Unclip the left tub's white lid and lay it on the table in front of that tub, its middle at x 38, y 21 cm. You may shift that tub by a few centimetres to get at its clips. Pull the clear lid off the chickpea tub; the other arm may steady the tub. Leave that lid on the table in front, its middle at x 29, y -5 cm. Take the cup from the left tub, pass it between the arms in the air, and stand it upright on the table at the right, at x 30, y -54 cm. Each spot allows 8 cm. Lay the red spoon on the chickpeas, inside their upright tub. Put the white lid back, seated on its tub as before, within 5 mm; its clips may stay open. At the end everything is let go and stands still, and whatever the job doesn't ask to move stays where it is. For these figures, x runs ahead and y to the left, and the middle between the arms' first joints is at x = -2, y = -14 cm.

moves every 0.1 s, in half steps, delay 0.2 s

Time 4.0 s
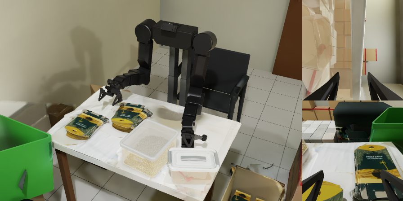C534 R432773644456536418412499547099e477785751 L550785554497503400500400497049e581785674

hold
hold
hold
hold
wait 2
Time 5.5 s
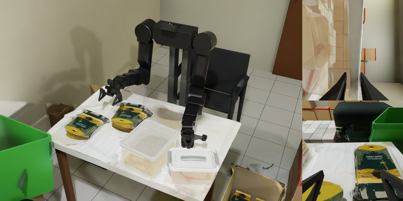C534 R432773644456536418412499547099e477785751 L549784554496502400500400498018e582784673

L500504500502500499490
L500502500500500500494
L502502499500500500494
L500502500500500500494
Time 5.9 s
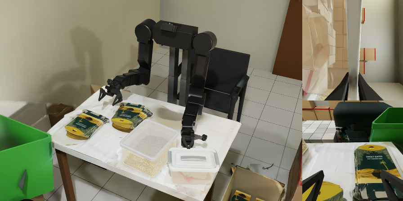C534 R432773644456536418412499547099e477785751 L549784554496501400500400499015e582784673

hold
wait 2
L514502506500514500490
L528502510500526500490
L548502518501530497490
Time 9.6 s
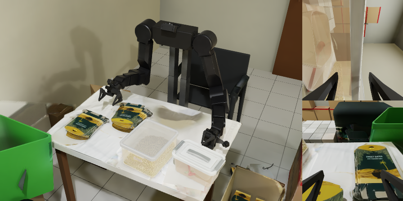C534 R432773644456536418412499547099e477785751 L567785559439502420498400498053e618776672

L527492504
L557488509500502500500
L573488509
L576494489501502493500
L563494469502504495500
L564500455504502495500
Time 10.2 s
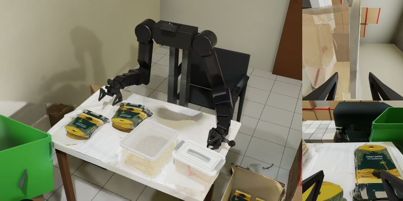C534 R432773644456536418412499547099e477785751 L577784560437503422499400498053e622774672

L568494449503502496500
L568494449503502496500
L566498449503502496500e508476451
L566500449503502496500e504474448
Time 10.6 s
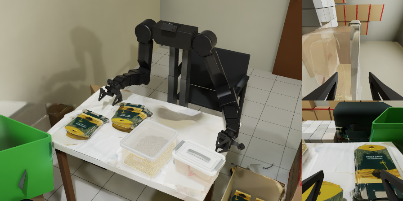C534 R432773644456536418412499547099e477785751 L588784553434507425496400495053e627769665

L566500445504500498500
L568500449505500497500
L539500446
L504502444503500496500
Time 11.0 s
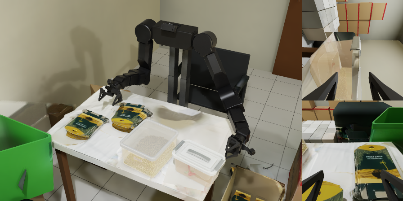C534 R432773644456536418412499547099e477785751 L600784544433509427494400493053e627764655

L486504465
L482504474
L480508479
L474504475
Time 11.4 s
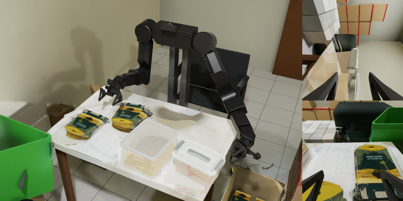C534 R432773644456536418412499547099e477785751 L600784536433510427493401493053e626759646

L479494482
L480502488
L481508490
L476504485
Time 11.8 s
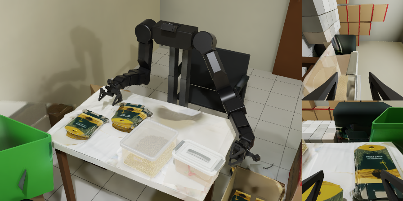C534 R432773644456536418412499547099e477785751 L599784533433511426492401492053e624758642

L475500486
L474504489
L474506489
L477504490
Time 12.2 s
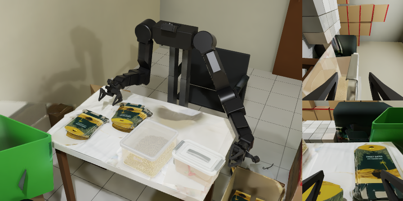C534 R432773644456536418412499547099e477785751 L597784530433511426493401492053e623757640

L481502494
L486502499
L487504500
L487504500
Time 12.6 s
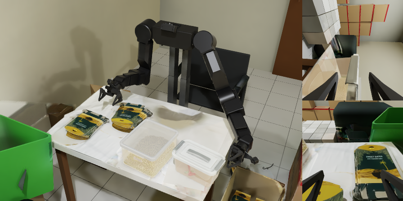C534 R432773644456536418412499547099e477785751 L596784529433511426493401492053e621756638

L488502499
L493500499
hold
hold
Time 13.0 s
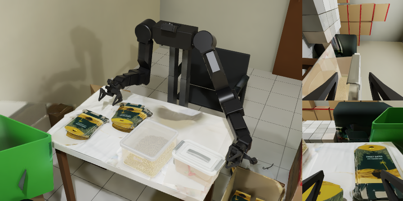C534 R432773644456536418412499547099e477785751 L594784529433511427493401492053e621756638

hold
L490498503
L485496506
L482496509
L487502509
L493506508
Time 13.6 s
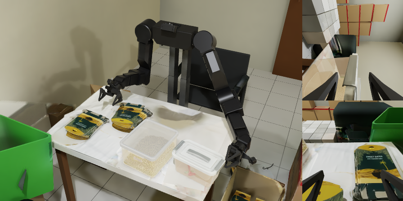C534 R432773644456536418412499547099e477785751 L591782528433510427493400493053e620757639

L495496507
L496490509
L500494509
L501496506
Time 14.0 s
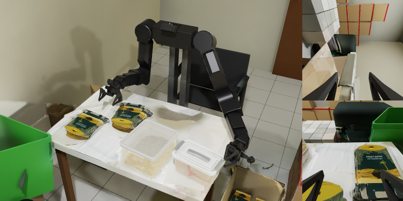C534 R432773644456536418412499547099e477785751 L590782529433511427493401492053e620758639

L505500504
L505500504
L505500504
L505500504
L505500504
L504500503
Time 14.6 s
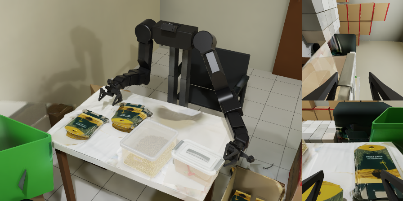C534 R432773644456536418412499547099e477785751 L590781529433511427493401492053e620758640

hold
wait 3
L503496501
L502492499
L502488499
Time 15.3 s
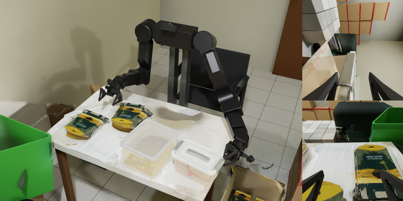C534 R432773644456536418412499547099e477785751 L590781530432511427492401492053e621758641

L502484499
L503484496
L506484495
L509484491
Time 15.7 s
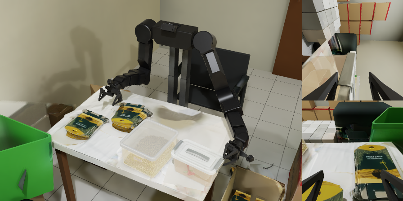C534 R432773644456536418412499547099e477785751 L589781530432512427493401491053e621759641

L512482489
L516480487
L518478486
L517474484
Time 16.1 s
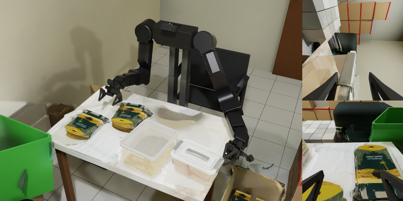C534 R432773644456536418412499547099e477785751 L590781530432512428492401491053e621758641

L514474484
L512476485
L513476486
L513476486
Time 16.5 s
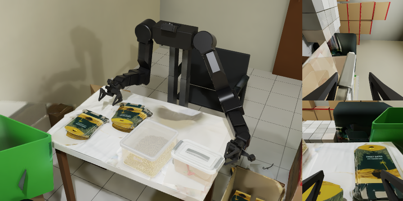C534 R432773644456536418412499547099e477785751 L591779529432512428492401491053e622758640

L515474485
L514470484
L515470485
L514472488
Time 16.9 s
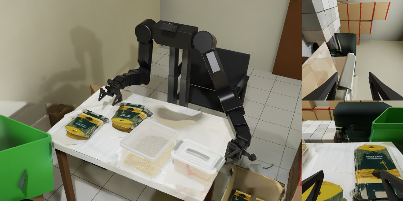C534 R432773644456536418412499547099e477785751 L592778529432512428492401491053e622757640

L513472491
L521474500
L527476508
L532486513
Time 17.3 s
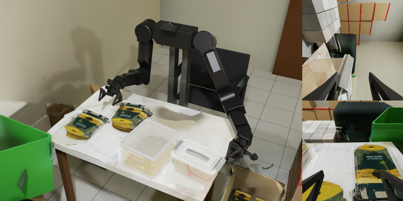C534 R432773644456536418412499547099e477785751 L593775528432511427493401491053e624756640

L523496508
L515496508
L515492508
L519494510
